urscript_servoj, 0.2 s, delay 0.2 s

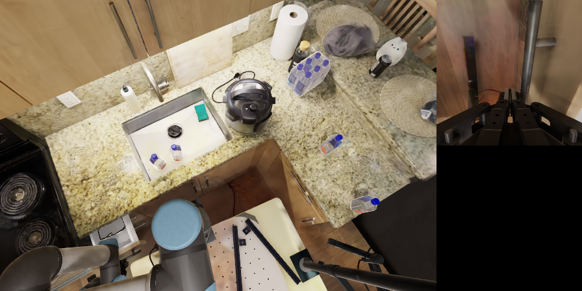R joints -101 8 92 -173 -108 -11, 13 387 85, 25 -33 -91, 97 9 23, 1. Camera -81 -73 1458, 33 -15 -93, -41 -91 0
servoj([-1.7550, 0.1386, 1.5977, -3.0127, -1.8782, -0.1839])
rq_move(251)

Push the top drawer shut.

servoj([-1.7783, 0.1729, 1.5673, -3.0493, -1.9882, -0.1789])
rq_move(255)
